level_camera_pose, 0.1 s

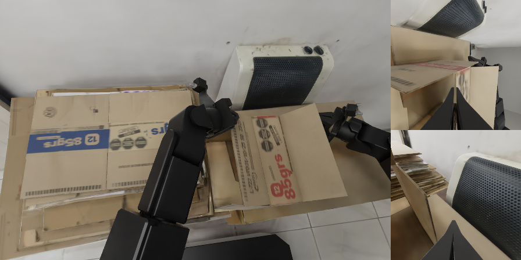R 424 583 316, -80 26 54, 56 -2 83, 0. L 159 498 256, 76 51 40, 54 -84 6, 2. Camera 733, 10 92 39, 99 -11 0
R606646329420526554556498583000 L540625314576551540554416506002

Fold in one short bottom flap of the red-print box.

R599650330421529554557500582000 L540625314576551540554416506000
